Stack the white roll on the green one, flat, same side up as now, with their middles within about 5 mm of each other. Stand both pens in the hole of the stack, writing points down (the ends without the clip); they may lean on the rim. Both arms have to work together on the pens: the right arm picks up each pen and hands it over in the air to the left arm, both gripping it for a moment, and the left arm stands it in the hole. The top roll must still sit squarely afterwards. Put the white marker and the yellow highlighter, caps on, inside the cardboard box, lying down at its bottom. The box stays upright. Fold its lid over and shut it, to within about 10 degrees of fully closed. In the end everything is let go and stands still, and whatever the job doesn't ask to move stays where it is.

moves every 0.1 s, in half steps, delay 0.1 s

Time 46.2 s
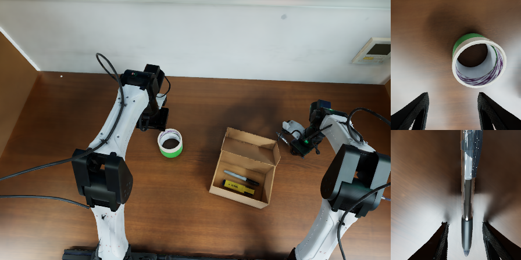C563 R598709331501600501578499562035 L466677337500600500599500487050

R502512496498504500495
R504512498498502500493
R504510498498502500493
R506510498498502500493
R506510500500502498493
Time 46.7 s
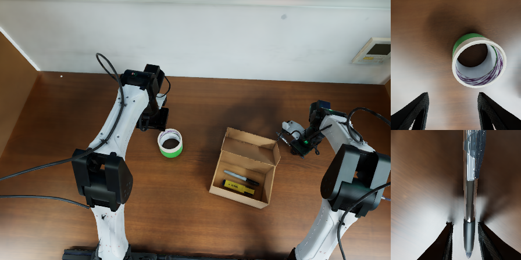C563 R598710330499600501579500562025 L466677337500600500599500487050

R506510500500502498493
R508510499498502498493
R508510497498502498493
R508510499498502498493
R510510499498502496495
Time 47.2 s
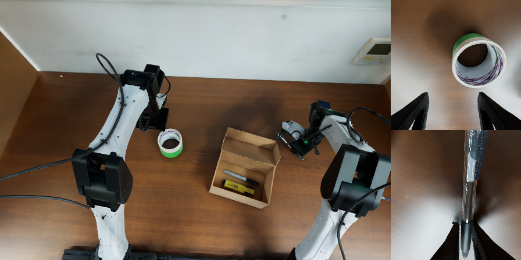C563 R597710330499600501579501562013 L466677337500600500599500487050

R510512499498502496495
R510510499500502496495
R510510499500502496495
R510484499498502496507 L508488493503502490500
R512456497498502498500 L517476487507504482500
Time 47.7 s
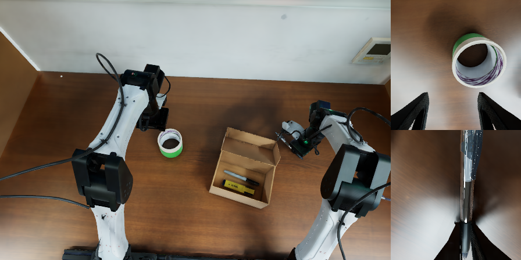C563 R597710330498600501579501561010 L466677337500600500599500487050

R514428497502500502500 L523468482509506477500
R516402505511500507500 L525462484510508475500
R517382509517498511500 L523468486508508475500
R511394519521496509500 L517482491505506480500
R501386520525494512500 L515484491505506480500
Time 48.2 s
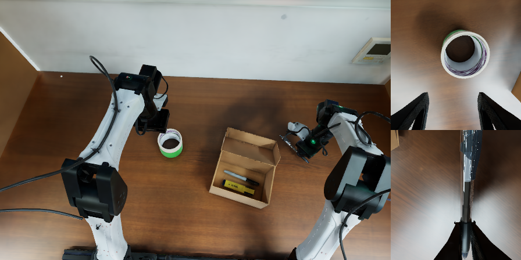C563 R600703325494600494580508560010 L469672334510599504598491484050

R489382509523494518500 L517480491505506480500
R484370501524494524500 L519472489506508476500
R491390515525496518500 L516476493507506480500
R475394514527494520500 L516476493507506480500
R456398501524494524500 L517478491507506480500
